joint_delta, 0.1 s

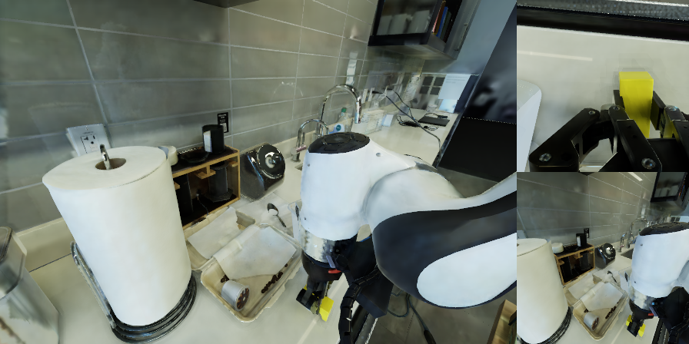R joints 29 1 7 -143 -6 139 26, 364 259 33, -4 -9 -100, -25 97 -8, 30. Camera 235 512 453, 72 -52 -46, -58 -82 3

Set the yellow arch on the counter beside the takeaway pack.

R499511499496495521505471
